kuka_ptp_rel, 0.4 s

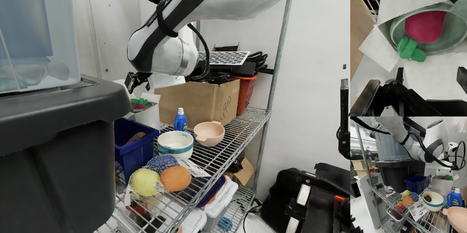R joints 4 66 -12 -58 26 167 -16, 933 -62 199, 70 -4 -72, 7 100 2, 71. Camera 344 340 360, 65 -67 -37, -72 -69 -1

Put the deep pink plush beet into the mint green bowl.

PTP_REL {A1 0.12, A2 -0.62, A3 -0.02, A4 -0.83, A5 -0.74, A6 0.14, A7 0.67}
GRIP(70.6)
